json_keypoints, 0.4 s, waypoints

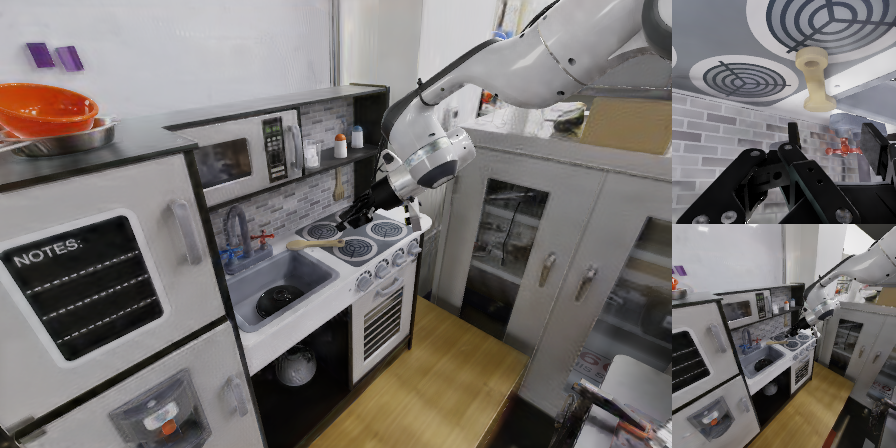R 759 -39 336, 63 50 -60, -63 78 -1, 50. Camera 221 451 732, 66 -58 -48, -67 -74 -4
{"arm": {"points": [683.9, -99.1, 408.1, 781.0, -66.5, 336.3, 736.8, -11.8, 335.9]}}

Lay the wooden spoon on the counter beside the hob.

{"arm": {"points": [693.2, -101.0, 404.0, 787.9, -67.7, 329.5, 743.0, -13.8, 329.4]}}
